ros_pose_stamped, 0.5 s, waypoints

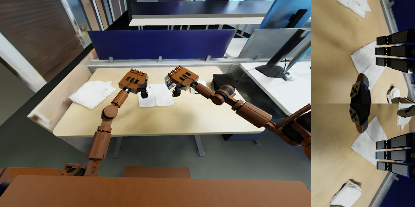R 675 -116 175, 1 -4 -100, -98 18 -1, 58, tips -132 -47 136, -158 -114 133, -136 -144 130, -114 -170 117. L 654 105 174, -1 0 -100, 89 45 -1, 59, tips -133 56 132, -151 123 129, -127 150 128, -102 175 117. Base. Head 0 49. Camera 88 0 689, 67 2 -74, 2 -100 -1
right_pose: {position: {x: 0.6748, y: -0.1165, z: 0.1748}, orientation: {x: 0.641, y: -0.768, z: 0.016, w: 0.009}}
right_gripper: {position: 0.0584}
right_thumb: {thumb_x: -0.1322, thumb_y: -0.0472, thumb_z: 0.1363}
right_index: {index_x: -0.1577, index_y: -0.1144, index_z: 0.1328}
right_middle: {middle_x: -0.1361, middle_y: -0.1440, middle_z: 0.1301}
right_ring: {ring_x: -0.1135, ring_y: -0.1705, ring_z: 0.1174}
left_pose: {position: {x: 0.6540, y: 0.1052, z: 0.1739}, orientation: {x: -0.523, y: -0.852, z: 0.002, w: 0.007}}
left_gripper: {position: 0.0585}
left_thumb: {thumb_x: -0.1332, thumb_y: 0.0563, thumb_z: 0.1315}
left_index: {index_x: -0.1515, index_y: 0.1229, index_z: 0.1291}
left_middle: {middle_x: -0.1272, middle_y: 0.1505, middle_z: 0.1282}
left_ring: {ring_x: -0.1019, ring_y: 0.1749, ring_z: 0.1168}
base: {forward: 0.0000, left: 0.0000, turn_left: 0.000}
head: {pan: 0.000, tilt: 0.849}

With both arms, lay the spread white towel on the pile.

right_pose: {position: {x: 0.6839, y: -0.1007, z: 0.1154}, orientation: {x: 0.662, y: -0.749, z: -0.009, w: -0.015}}
right_gripper: {position: 0.0575}
right_thumb: {thumb_x: -0.1323, thumb_y: -0.0470, thumb_z: 0.1364}
right_ring: {ring_x: -0.1136, ring_y: -0.1706, ring_z: 0.1174}
left_pose: {position: {x: 0.6668, y: 0.1046, z: 0.0940}, orientation: {x: -0.522, y: -0.853, z: 0.021, w: -0.003}}
left_gripper: {position: 0.0581}
left_thumb: {thumb_x: -0.1333, thumb_y: 0.0562, thumb_z: 0.1316}
left_index: {index_x: -0.1521, index_y: 0.1235, index_z: 0.1290}
left_middle: {middle_x: -0.1267, middle_y: 0.1500, middle_z: 0.1283}
left_ring: {ring_x: -0.1013, ring_y: 0.1743, ring_z: 0.1169}
base: {forward: 0.0001, left: 0.0003, turn_left: -0.001}
head: {pan: 0.000, tilt: 0.847}
